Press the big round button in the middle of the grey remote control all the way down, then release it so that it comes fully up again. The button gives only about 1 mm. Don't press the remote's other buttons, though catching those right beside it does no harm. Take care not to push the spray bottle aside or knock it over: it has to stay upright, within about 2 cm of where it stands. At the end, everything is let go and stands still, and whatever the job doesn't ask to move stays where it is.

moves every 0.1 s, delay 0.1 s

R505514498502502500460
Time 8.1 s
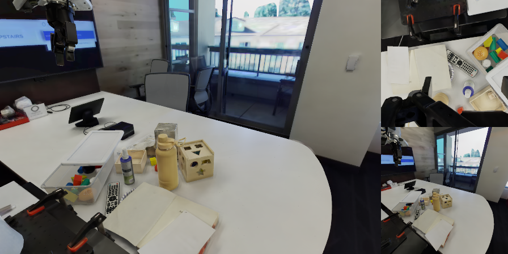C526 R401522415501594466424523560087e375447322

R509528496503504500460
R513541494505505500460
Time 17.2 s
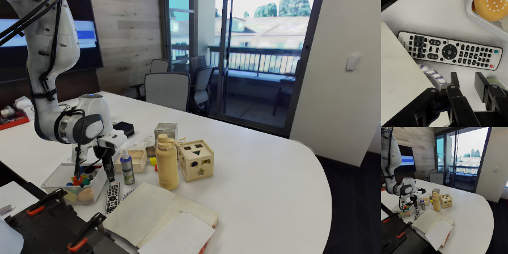C526 R416628413497600503455496589036e405464365

R499456483498499500540
R498475483498498500540
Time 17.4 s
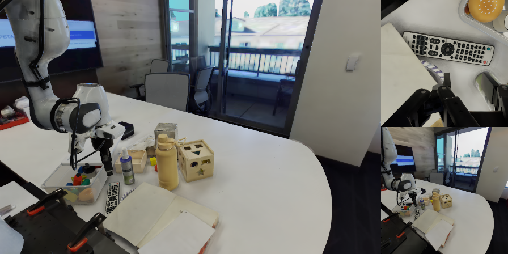C526 R417620413497600503455496589053e403459359

R496488484497498501534
R495493486497498501525
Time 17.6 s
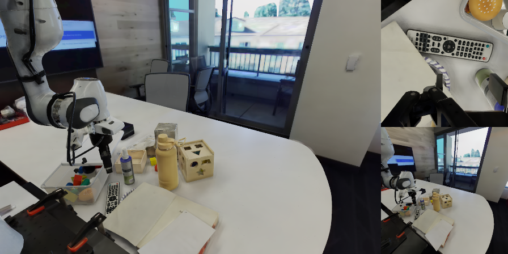C526 R416619412498600503455496589070e402457356

R497494489498498501517
R498493492499499501508
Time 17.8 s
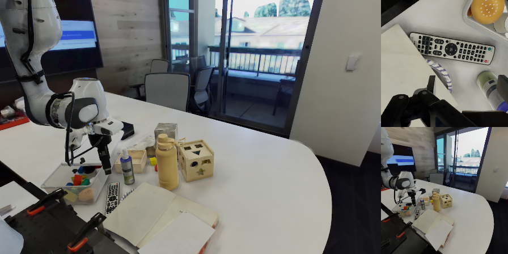C526 R416619410497600502455497589087e401457356

R500493495
R500495497
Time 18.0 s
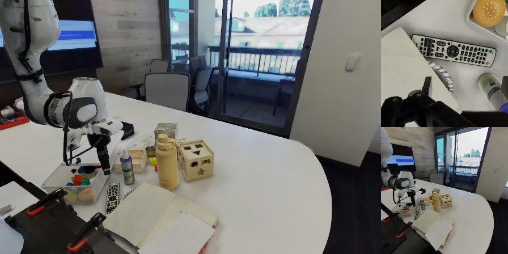C526 R416618409496600501455497589087e401456354

R500497499
hold
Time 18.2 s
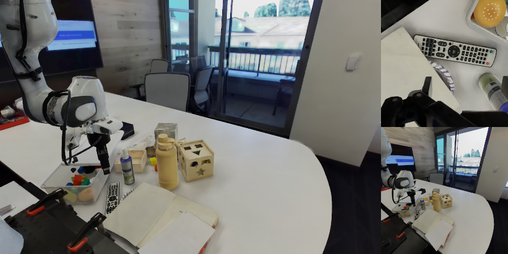C526 R416617409496600501454497589087e400455353

hold
R500502501
